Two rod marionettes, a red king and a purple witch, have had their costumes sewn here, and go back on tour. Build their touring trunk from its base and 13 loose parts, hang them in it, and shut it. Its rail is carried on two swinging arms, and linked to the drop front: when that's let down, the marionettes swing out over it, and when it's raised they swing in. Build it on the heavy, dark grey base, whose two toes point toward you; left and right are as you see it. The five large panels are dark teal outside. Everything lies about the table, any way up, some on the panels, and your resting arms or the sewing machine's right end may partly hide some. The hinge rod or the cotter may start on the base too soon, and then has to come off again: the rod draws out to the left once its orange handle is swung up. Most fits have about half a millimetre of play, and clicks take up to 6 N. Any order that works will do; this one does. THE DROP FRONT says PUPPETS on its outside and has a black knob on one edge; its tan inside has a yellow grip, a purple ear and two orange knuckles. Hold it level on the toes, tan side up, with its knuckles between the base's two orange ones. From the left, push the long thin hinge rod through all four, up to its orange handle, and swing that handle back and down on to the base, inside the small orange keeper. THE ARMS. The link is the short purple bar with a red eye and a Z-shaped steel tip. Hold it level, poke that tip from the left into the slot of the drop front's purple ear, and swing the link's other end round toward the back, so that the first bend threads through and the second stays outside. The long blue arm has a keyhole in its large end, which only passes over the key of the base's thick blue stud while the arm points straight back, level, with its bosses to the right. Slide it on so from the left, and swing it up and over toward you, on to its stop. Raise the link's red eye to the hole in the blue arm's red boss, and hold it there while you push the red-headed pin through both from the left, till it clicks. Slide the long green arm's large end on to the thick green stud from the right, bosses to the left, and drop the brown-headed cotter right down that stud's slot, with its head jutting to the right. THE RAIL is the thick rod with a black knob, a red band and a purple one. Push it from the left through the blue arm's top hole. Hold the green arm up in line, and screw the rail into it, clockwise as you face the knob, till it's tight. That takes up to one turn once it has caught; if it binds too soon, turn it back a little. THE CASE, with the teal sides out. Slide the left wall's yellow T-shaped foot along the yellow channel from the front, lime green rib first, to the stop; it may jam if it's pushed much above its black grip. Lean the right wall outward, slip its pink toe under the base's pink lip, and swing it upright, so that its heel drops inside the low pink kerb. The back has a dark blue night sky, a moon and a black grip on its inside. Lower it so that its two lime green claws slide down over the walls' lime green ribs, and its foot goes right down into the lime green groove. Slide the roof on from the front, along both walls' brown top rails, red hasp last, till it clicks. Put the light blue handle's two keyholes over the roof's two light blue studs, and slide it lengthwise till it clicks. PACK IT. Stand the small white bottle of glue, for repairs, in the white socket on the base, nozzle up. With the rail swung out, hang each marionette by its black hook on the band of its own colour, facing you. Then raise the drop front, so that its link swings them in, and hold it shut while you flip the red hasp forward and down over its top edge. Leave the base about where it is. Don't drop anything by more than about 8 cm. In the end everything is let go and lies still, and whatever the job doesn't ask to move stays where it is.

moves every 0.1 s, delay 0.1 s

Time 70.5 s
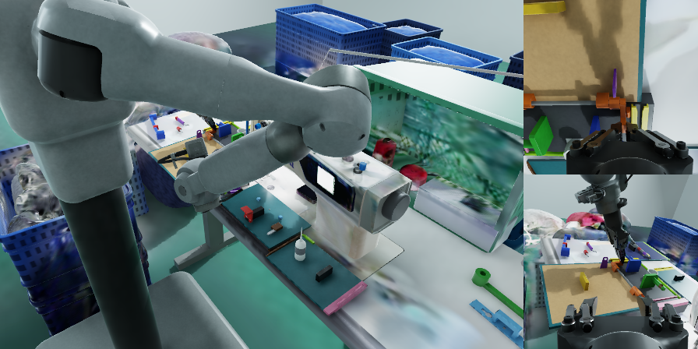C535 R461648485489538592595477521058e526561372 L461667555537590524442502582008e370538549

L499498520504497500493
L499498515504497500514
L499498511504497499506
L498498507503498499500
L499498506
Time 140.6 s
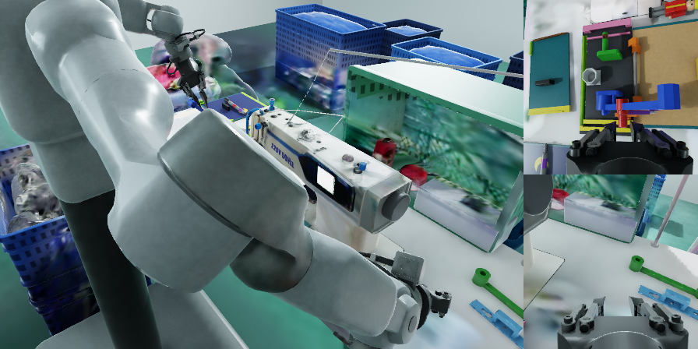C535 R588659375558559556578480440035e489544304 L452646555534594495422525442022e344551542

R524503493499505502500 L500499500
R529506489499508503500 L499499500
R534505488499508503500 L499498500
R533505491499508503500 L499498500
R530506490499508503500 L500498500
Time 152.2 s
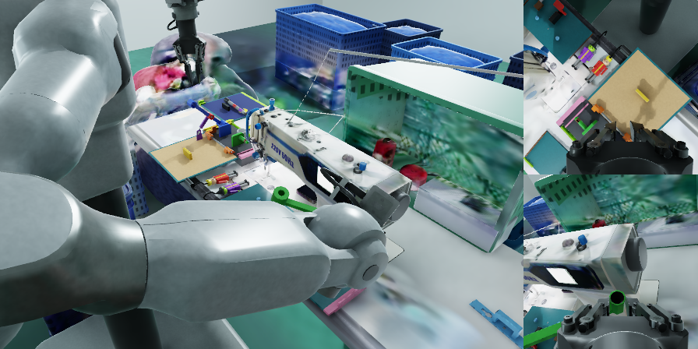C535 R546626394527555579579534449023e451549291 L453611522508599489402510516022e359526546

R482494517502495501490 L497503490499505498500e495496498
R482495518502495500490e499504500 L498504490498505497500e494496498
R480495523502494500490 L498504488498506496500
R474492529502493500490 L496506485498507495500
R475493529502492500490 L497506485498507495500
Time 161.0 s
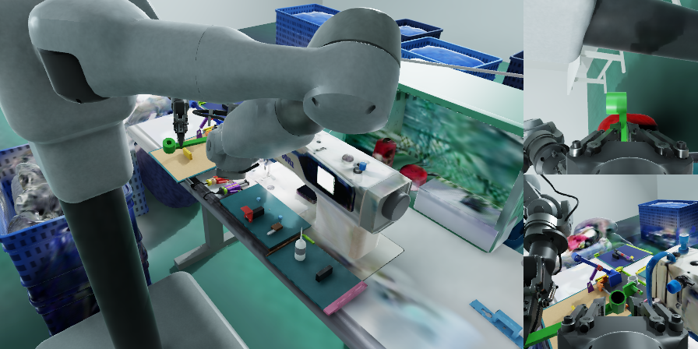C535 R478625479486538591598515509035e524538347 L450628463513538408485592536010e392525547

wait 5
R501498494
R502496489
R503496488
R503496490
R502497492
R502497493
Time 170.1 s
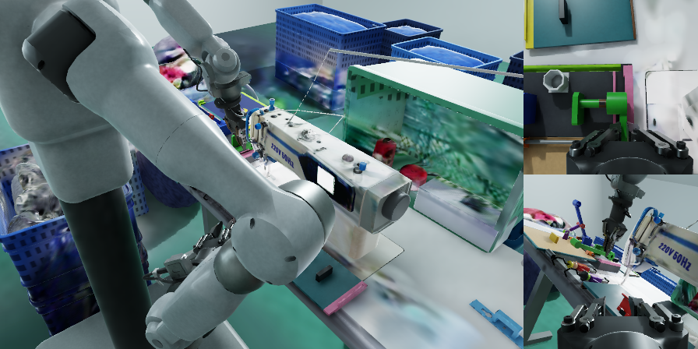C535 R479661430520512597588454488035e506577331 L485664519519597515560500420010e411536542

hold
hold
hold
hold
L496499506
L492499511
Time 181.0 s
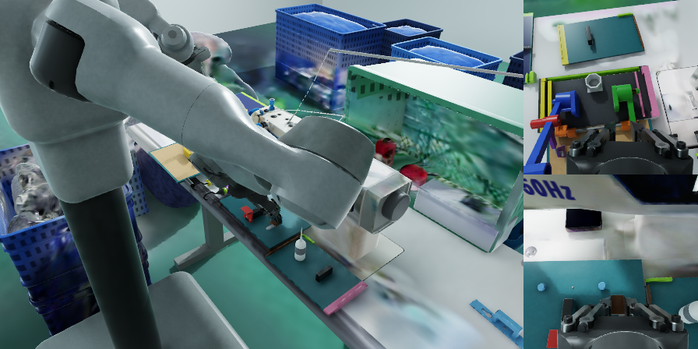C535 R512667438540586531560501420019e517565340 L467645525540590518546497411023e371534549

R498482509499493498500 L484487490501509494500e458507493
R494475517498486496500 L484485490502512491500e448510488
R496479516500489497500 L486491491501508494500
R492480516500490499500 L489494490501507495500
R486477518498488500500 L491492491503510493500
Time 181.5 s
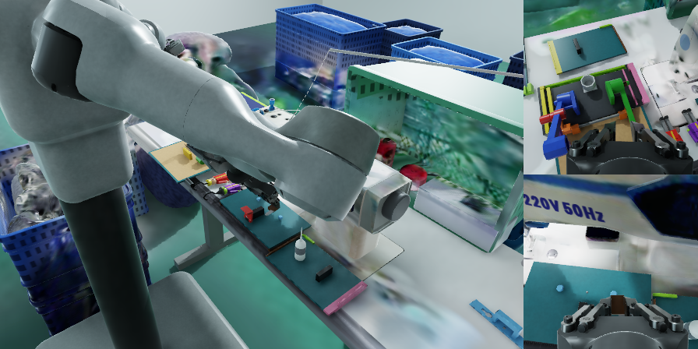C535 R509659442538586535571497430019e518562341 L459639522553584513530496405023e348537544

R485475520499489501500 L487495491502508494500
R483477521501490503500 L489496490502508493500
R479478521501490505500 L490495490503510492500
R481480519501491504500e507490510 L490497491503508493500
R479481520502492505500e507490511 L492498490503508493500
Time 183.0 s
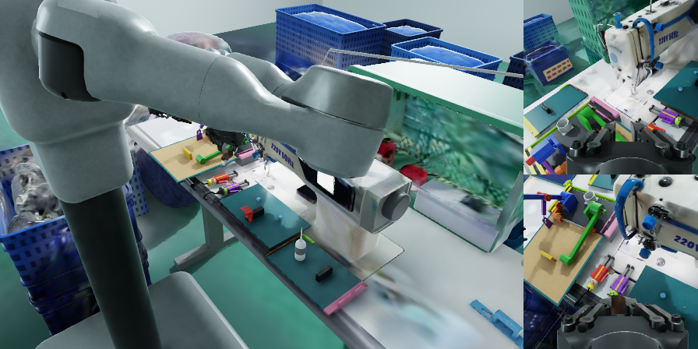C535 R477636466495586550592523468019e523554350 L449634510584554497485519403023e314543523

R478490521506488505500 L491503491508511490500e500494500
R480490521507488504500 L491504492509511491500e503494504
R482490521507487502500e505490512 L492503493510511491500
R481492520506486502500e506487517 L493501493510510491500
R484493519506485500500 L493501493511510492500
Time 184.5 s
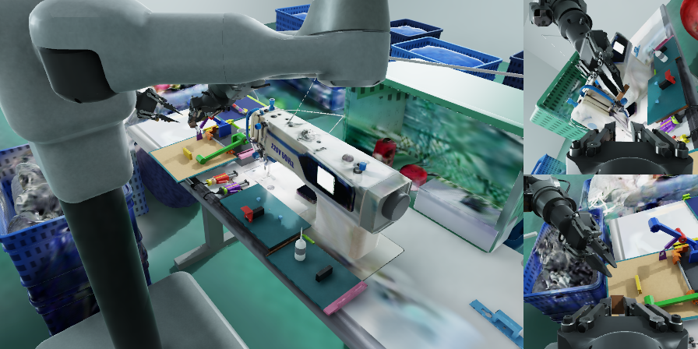C535 R451625489446571546579524556019e529537376 L444626500590525465460579454023e314541523

R501500508501490497500 L501494502507506496500e505497505
R498500506501487498500 L500497498508509496500
R501500508501489498500e496483525 L501496500507508496500
R501500507500489498500e495482526 L501497501506507496500
R501501506499487498500 L502496501507508494500
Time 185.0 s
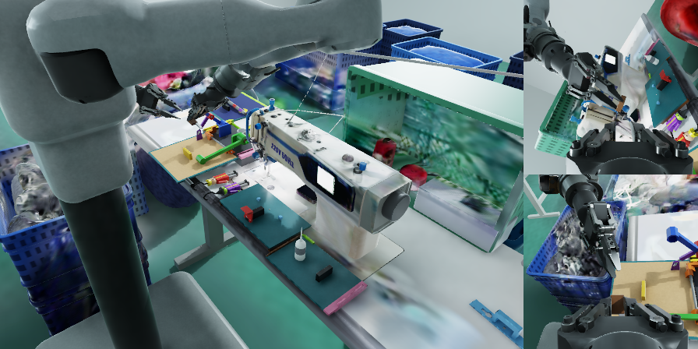C535 R450625492440572535567520572019e528530388 L444623500587524457461587470023e316541525

R502500508499488499500 L502496501507508494500
R501501507497488502500 L501497501508510493500
R501501506495488504500 L501497501510512492500
R503502506497493502500 L502499503506507495500
R502503505 L502500503
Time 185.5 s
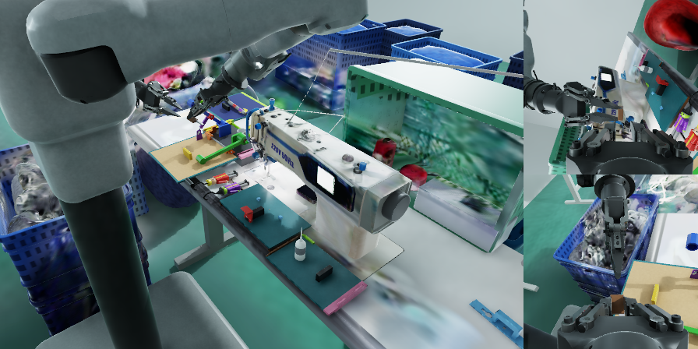C535 R450624493433572518550526583019e525527400 L444621499582520446469594489023e320542528

R500502501
hold
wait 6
L507502495
L513503490501501500500
L510502490
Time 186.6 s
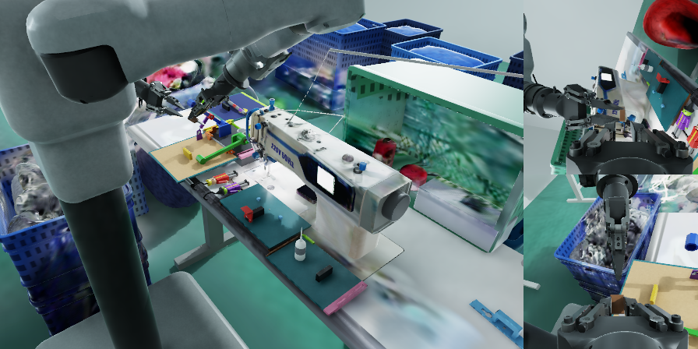C535 R450625494432572517549526583019e525527402 L447622499582520446470595490023e322542530

L508502491
L508504492
L508503491
L505503493
L504502494
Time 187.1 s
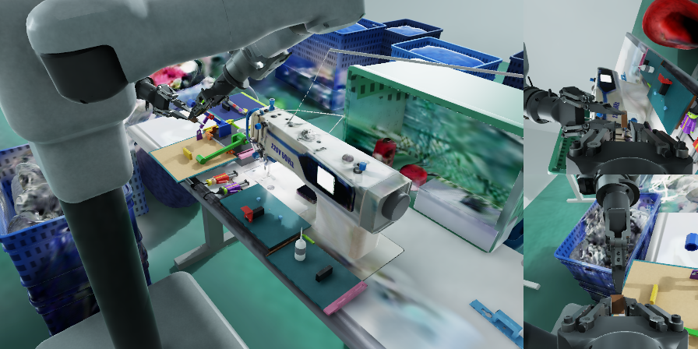C535 R450625494432572517549526583019e525527402 L451623496581520445470595491023e328542534

L503502495
L503502496
L503502496
L503503495
L502502495
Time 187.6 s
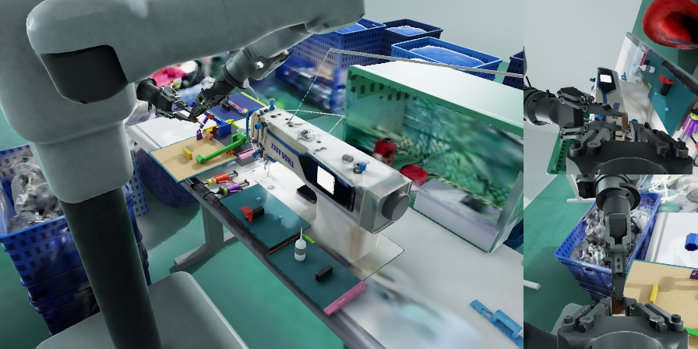C535 R450625494432572517549526583019e525527402 L454623494581520445470595491023e330543536

L501502496
L500501498
L499501499
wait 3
L500500499500500500494
L500500499500500500494
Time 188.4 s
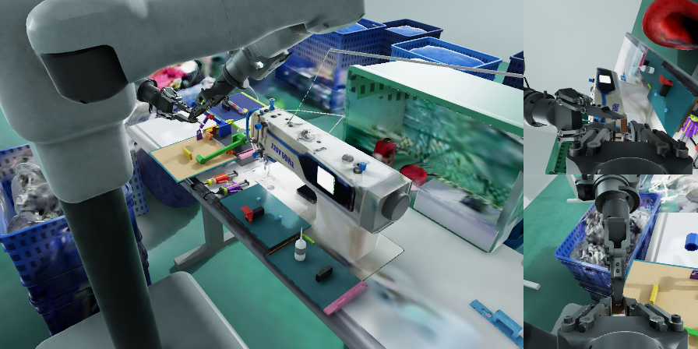C535 R450625494432572517549526583019e525527402 L454624493581521445470595491023e331543536

L500500500500500500488
L500500501500500500490
L500500501500500500491
L500500500500500500494
L500500500500500500495
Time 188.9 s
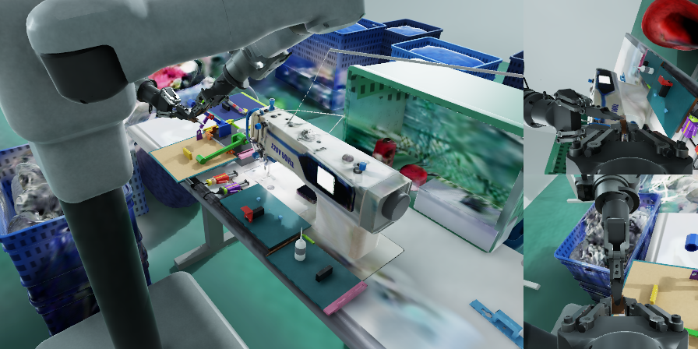C535 R450625494432572517549526584019e525527402 L454624493581521445469595491009e331543536

L500500500500500500495
L500500500500500500495
L500500500500500500504
hold
hold
hold
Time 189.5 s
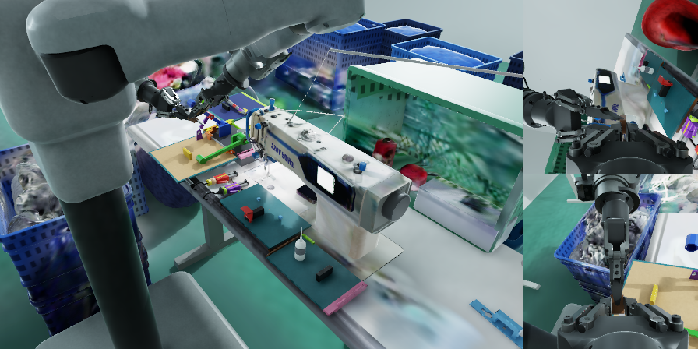C535 R450625494432572517549526584019e525527402 L454624493581521445469595491009e331543536

R500500500499500500514
R500500500499500500513
R500500500500500500510
hold
hold
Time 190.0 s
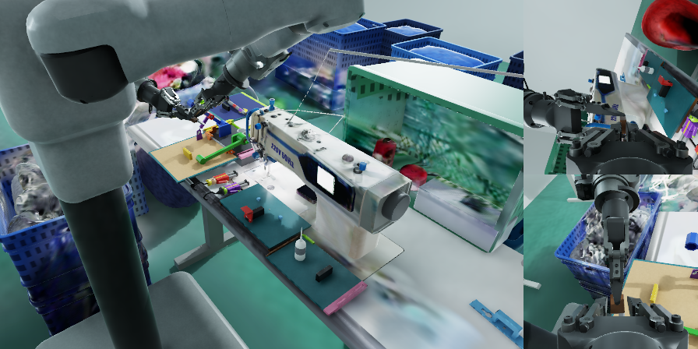C535 R450625494433572516549526583030e525527402 L454624493581521445469595491009e331543536

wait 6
R511488497
R521477495
R519481498
R510493502
R502499501
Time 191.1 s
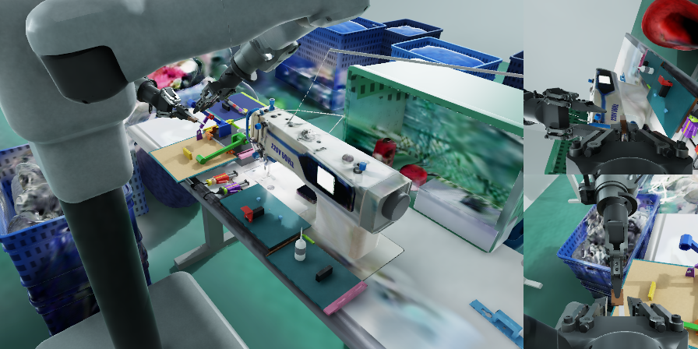C535 R455619492432572517548526583030e525524398 L454624493581521445469595491009e331543536

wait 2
R507493499 L510501511497497507500
R513486497 L521502522495495514500
R512489499 L517497516497497508500
R514495491503507498500 L517498514497498508500
R516499481504513497500 L519505518495496515500
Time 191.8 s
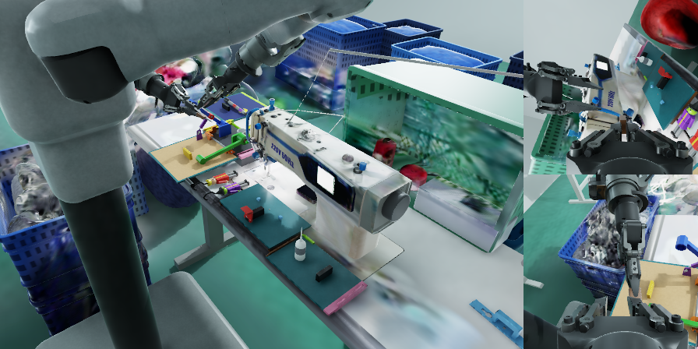C535 R458616492432572516548527583030e525522396 L459624499581528448459590484009e332542537

R517502471505515497500 L525505520496495516500
R515505470506515497500 L525507517496495516500
R512509469507514496500 L524513514497494516500
R509511470507514496500 L525514512498494516500e526501511
R506512472507513497500 L523515509499493517500e526502510
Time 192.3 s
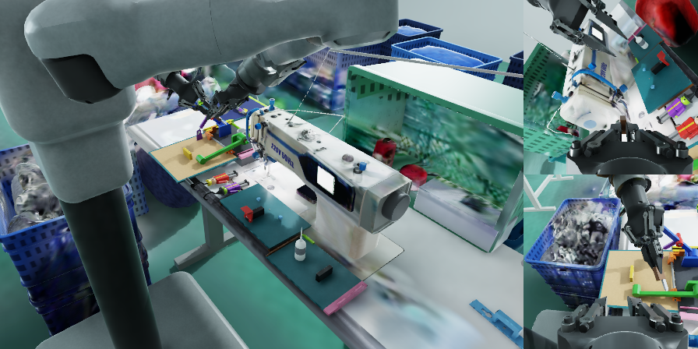C535 R467619480446573541570513570031e527524367 L470631508574548453435570469009e343540542

R505513475508512496500 L523515508500491516500
R505515477508511496500 L521514507500491516500
R503516478508511497500 L520513507500492516500
R504517480509511497500 L519510509501492515500
R502517481509511497500 L517510510501491515500
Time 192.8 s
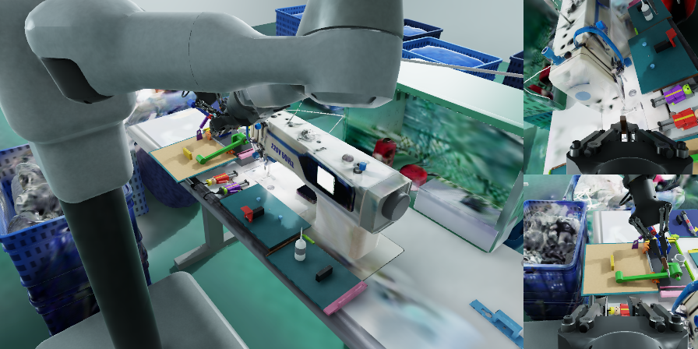C535 R471626471463569562583496555031e522532344 L480640512563568463423547456009e358540547

R502517482508511497500 L516509511501491516500
R502516483508511498500 L515508511501491516500
R502516485508511498500 L514507511502492516500e536499502
R503517486508511498500 L512508511502492517500e537500500
R501516487507510498500 L512507511502492516500
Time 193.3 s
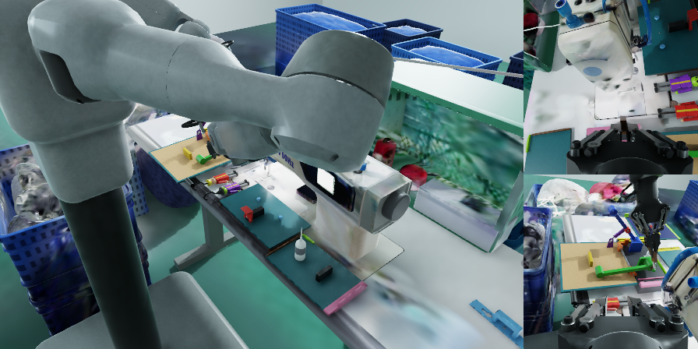C535 R474632465481559579591481536031e516540331 L485645517545585473421524444009e376538549

R501516487506510498500 L510508512502493517500
R500514489506509499500 L508507513503493517500
R499513490505508499500 L509505513504494515500
R499511493502505499500 L506502509503497509500
R497509495502505500500 L504503508504499508500
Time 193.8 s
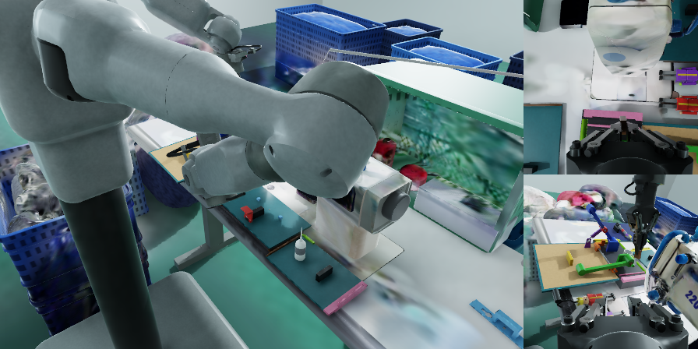C535 R477637461497549587595473518031e515546330 L489649522522596480424504435009e396536547

R500506497504506499500 L501504509504499509500e531485490
R498508496503505499500 L503502506504499508500e532483488
R498508496502504499500 L502501510506500507500
R499506497502505499500 L501502508506501507500
R500505497502505500500 L501502506505502506500
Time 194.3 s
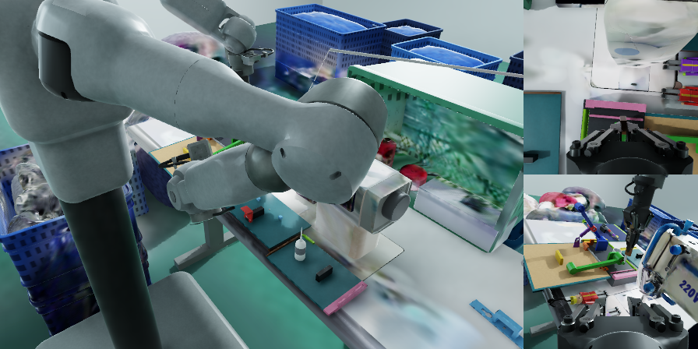C535 R478640460507544590595470507031e517551335 L489651524508599487425497434009e409531543

R498505498502507500500 L501502507508505505500e526483485
R500504499502509499500 L501502507511508505500e529479482
R495504500501505500500 L502499504508506503500
R494502501 L500499503503502501500
R499501501 L499499503
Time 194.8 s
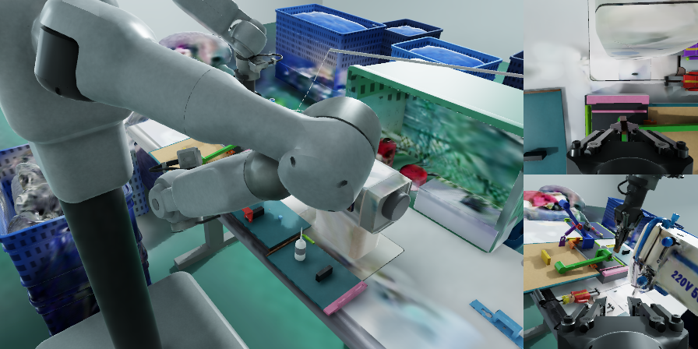C535 R478641459518541589595470495031e519557340 L489652526500600498420499440009e419526537

hold
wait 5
L499501502500500500508
L498502503
L498503503
L499502501e505492496
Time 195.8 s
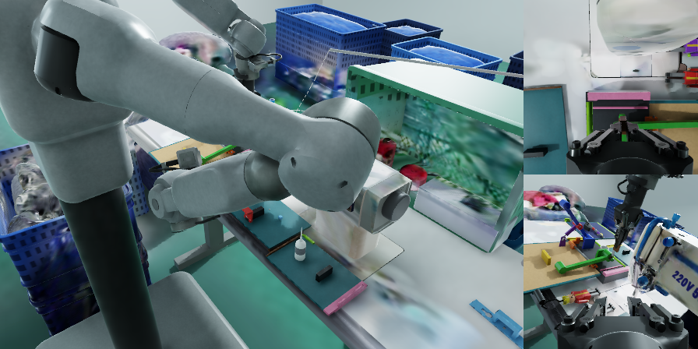C535 R478641459518541589595470495031e519558340 L489652527500600499420499440009e419525537

Le505492495
hold
hold
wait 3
L501501500
L501502500
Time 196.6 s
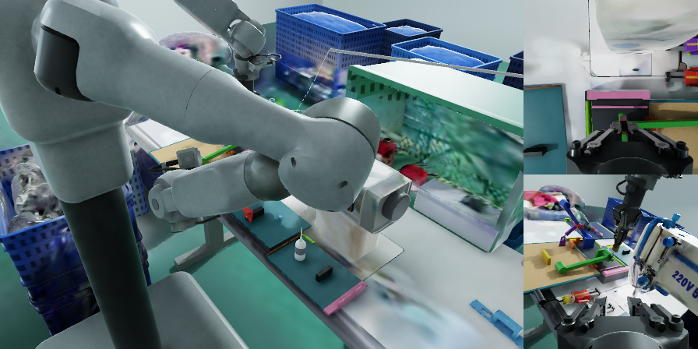C535 R478641459518541589595470495031e519558340 L489652528500600499420499440009e420523536

L500503500e507491493
L499504499e509489492
L499502502
L500503502
L501504500
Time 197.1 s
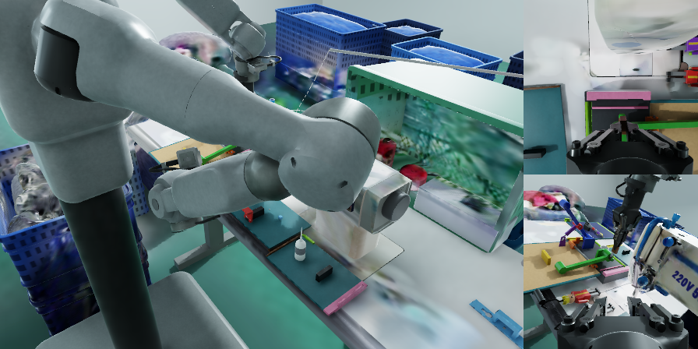C535 R478641459518541589595470495031e519558340 L489654528500600499420499440009e423521534

L500506500e506496495
L500505500e507494494
hold
hold
hold
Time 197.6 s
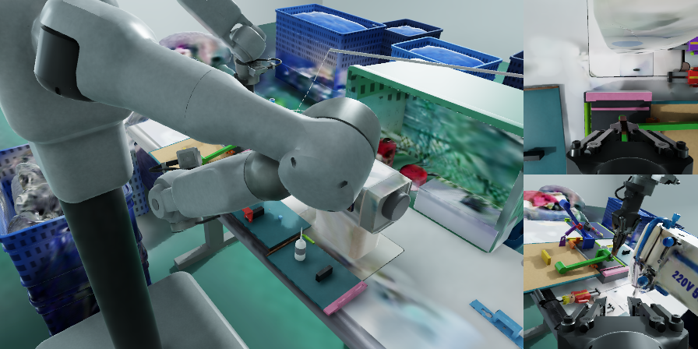C535 R478641459518541589595470495031e519558340 L489656527500600499420499440009e425521532

hold
L500502501
L500504501
L500505500
L500507500
L500507500
L500506500e505498496
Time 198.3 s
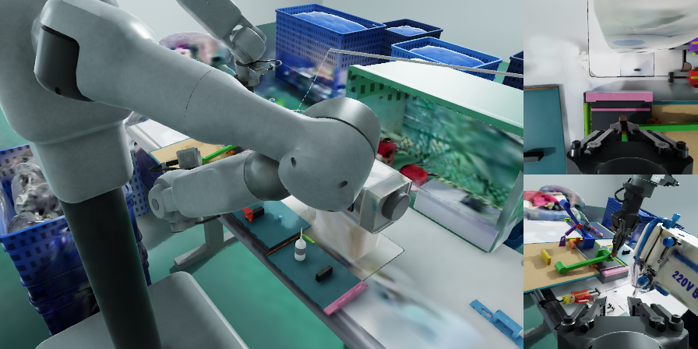C535 R478641459518541589595470495031e519558340 L489657528500600499420499440009e426521532

L500504500e504497496
hold
hold
hold
L500500500500500499514
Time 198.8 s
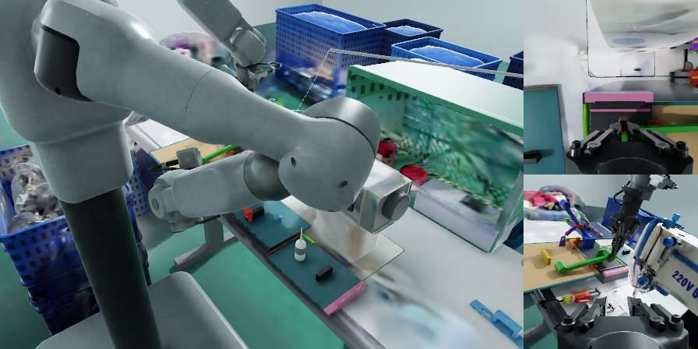C535 R478641459518541589595470495031e519558340 L489658528500600499420499440009e427521531

L500500500500500499506
hold
hold
hold
hold
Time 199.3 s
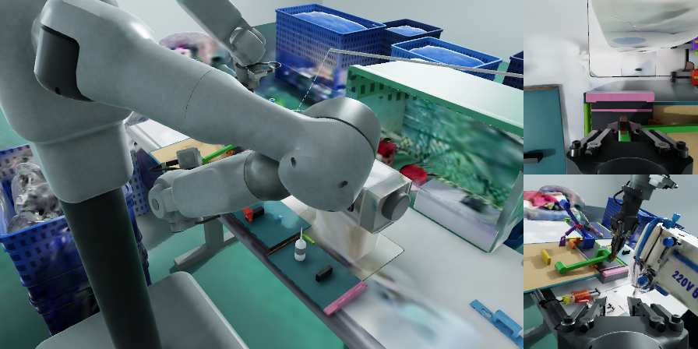C535 R478641459518541589595470495031e519558341 L489658528501600499420500440015e427521531

hold
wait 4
R497497510499497497494 L500490500500500500506
R495494521498495495494 L500480500500500500506
R493490528498494494495 L500474501
R491488529499494494500 L499474500
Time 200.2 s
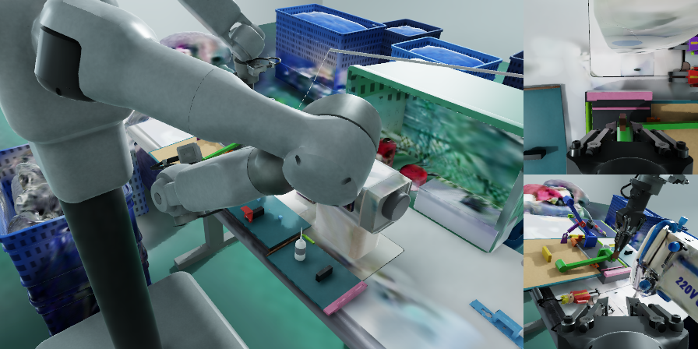C535 R478641463517543589593464500026e520558344 L489654528501600499420500440020e425518531

R491488527499493495500 L496487498501507500500
R491489526499493495500 L493499497501514499500
R493490525499494495500 L488507495501518500500
R492491525499494495500 L488507496502518500500
R493491523499494495500 L489506497502518500500
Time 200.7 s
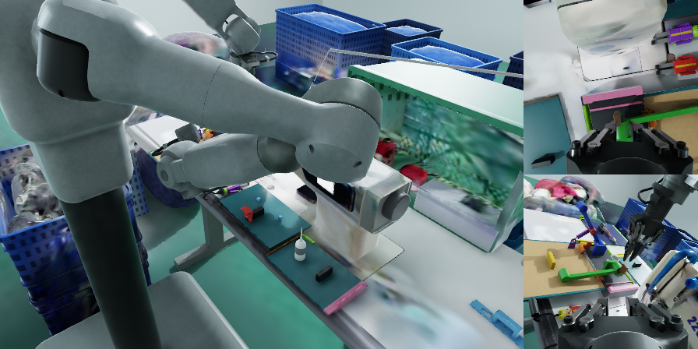C535 R475638475512545589589456510025e524558355 L487650527502600500410502457020e423513531

R494491522499494494500 L489506495502518500500
R495492521499494494500 L490505496502518500500e494501505
R494493520499494495500 L490505496501518500500e492503506
R495493519499494495500 L491506494500517500500
R496493518499494495500 L490507494501518500500
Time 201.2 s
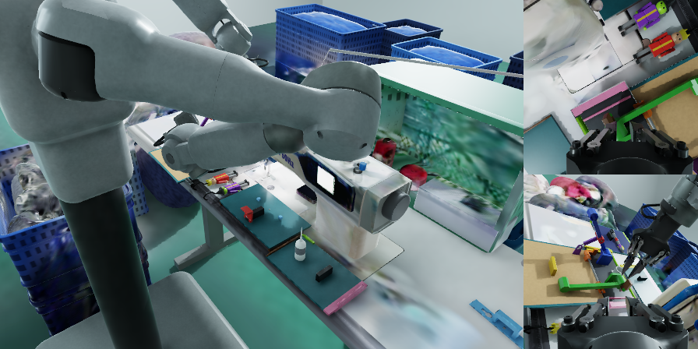C535 R473635484508546588584449519025e526557363 L483652526504600502401504485020e421512532

R497494517499495495500 L490506497502518500500
R497495516499495494500 L492504497503518500500e496501503
R495495515499494495500 L492504497503518500500e495502504
R496494514499494495500 L492505494501518500500
R498494513499495495500 L492505495501518501500
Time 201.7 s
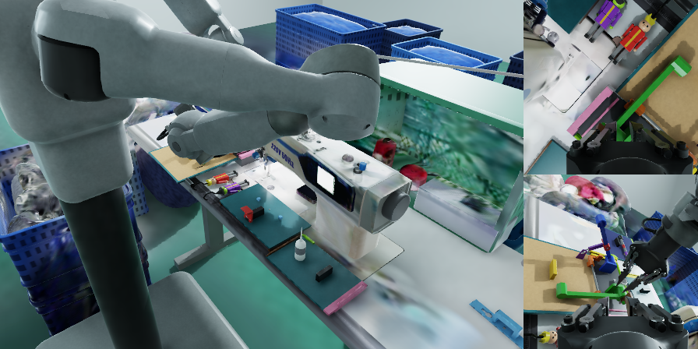C535 R470633492504548588576441529025e528554372 L480654523506600504402505521020e420511532

R498495512499495495500 L492504498502518501500
R497496511499495495500 L495503498503518500500e498500501
R498496510499495495500 L494504498503517500500e496502503
R498497506500497497500 L495503497501510500500
R499497505500497497500 L495503497501510501500
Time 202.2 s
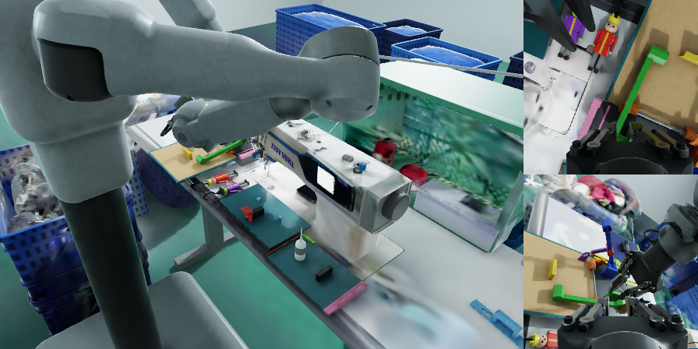C535 R469632497501550587568436536025e529550377 L477656522508600506413504550020e419510532

R499499505499496497500e501488511 L495503499502513501500
R500499505500497497500e501487511 L497502499502511500500
R499499504500497497500 L497502499502512500500e497502503
R498499504499496496500 L497502499502516501500e496503503
R498498504499494495500 L497502498502517501500
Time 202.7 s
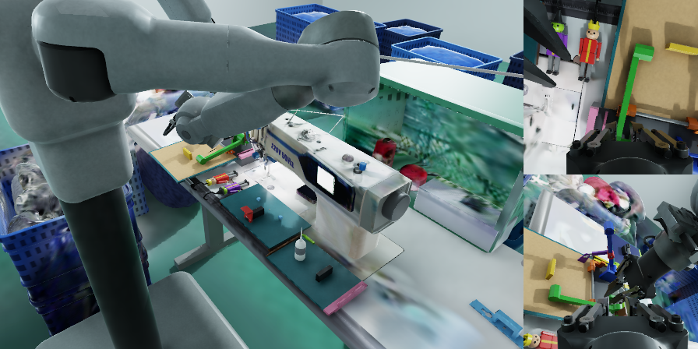C535 R469631499499550587563433540025e529546381 L476657521509599508426501567020e419510532

R499498504499494495500 L498502497502518500500
R500500502499497497500 L497502499502511501500
L498501500501503501500
Le498502502
Le498503503
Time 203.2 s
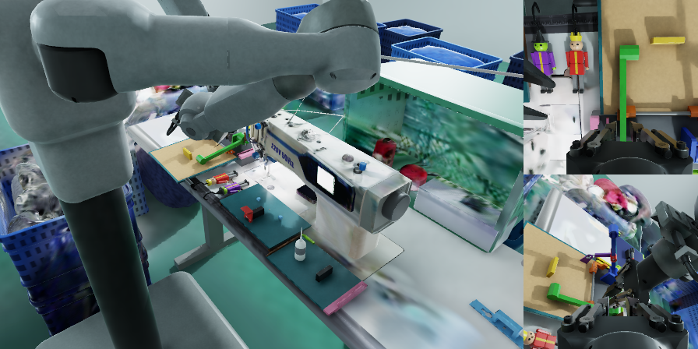C535 R468630500496551586557430544025e529543383 L475657520510599508440500580020e420509532

hold
hold
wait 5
L501507501
L501512501
L500514500
